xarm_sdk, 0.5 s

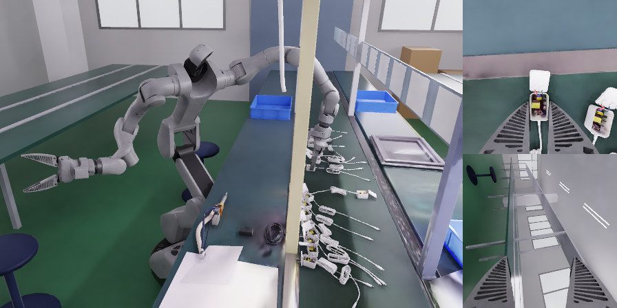R 46 -789 266, 0 -98 18, -13 18 98, 119. L 314 514 24, -12 -10 -99, -63 77 0, 35. Base. Head 32 44. Camera 1406 -886 822, -73 56 -39, 61 79 0
right.set_servo_cartesian([46.0, -789.2, 266.1, 79.7, -7.6, 1.3])
right.set_gripper_position(845)
left.set_servo_cartesian([313.9, 513.7, 23.7, 180.0, -9.2, -140.7])
left.set_gripper_position(247)
base.move(0.0, 0.0, 0.0)
head.move(31.9, 43.6)

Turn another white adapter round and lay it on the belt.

right.set_servo_cartesian([46.1, -789.2, 266.0, 79.7, -7.6, 1.3])
left.set_servo_cartesian([314.9, 512.8, 42.9, 180.2, -9.1, -140.6])
left.set_gripper_position(204)
head.move(31.9, 43.5)
